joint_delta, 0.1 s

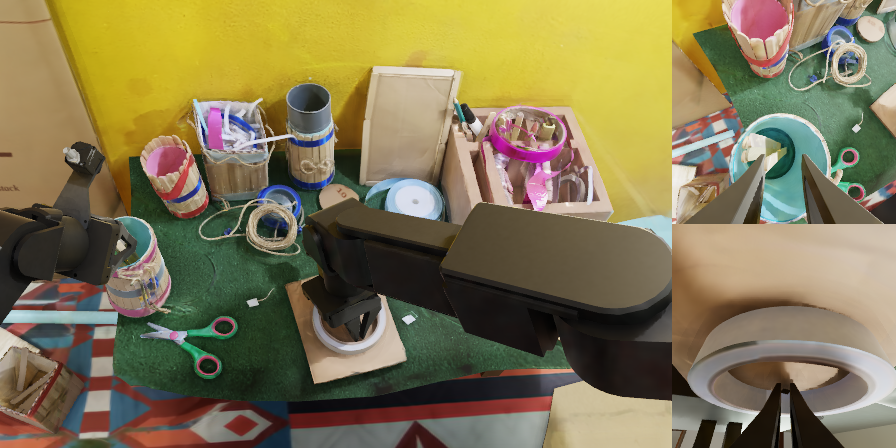R joints -72 -5 116 -43 -109 -22 81, 470 -5 19, -37 -16 -92, 41 -91 0, 6. L joints 48 -47 -53 78 70 -3 -53, 557 281 130, 47 -35 -81, -43 -89 14, 27. Camera 184 93 738, 53 -10 -84, -10 -99 6

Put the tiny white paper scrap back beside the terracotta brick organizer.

R496502499495499499501494 L500500500500500500500501
